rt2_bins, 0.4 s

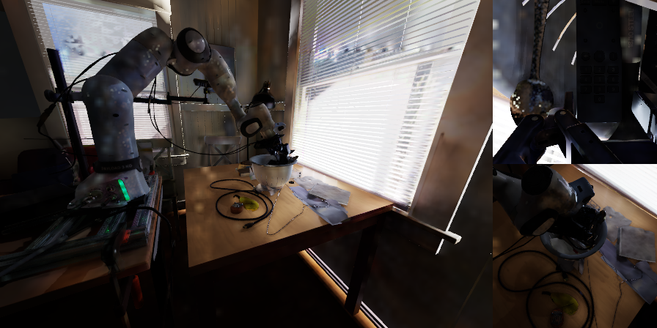R 749 63 152, 53 -2 -85, -30 93 -21, 60. Camera 171 -675 387, 40 87 -28, 91 -42 0

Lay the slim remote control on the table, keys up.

0 133 128 119 128 128 127 197
